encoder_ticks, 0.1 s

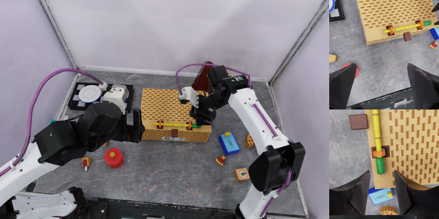R joints 20 105 103 -73 -29 -64, 340 -119 203, 4 53 -85, 100 -4 3, 44. L joints -51 63 78 -55 -24 -32, 224 119 316, 76 -28 -58, -21 -96 19, 87. Camera -83 -12 884, 55 3 -83, 8 -100 2
2275,3248,3223,1220,1720,1325,44,1472,2765,2939,1427,1769,1687,87

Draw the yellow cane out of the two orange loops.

2282,3281,3266,1161,1728,1270,43,1472,2765,2939,1427,1769,1687,87
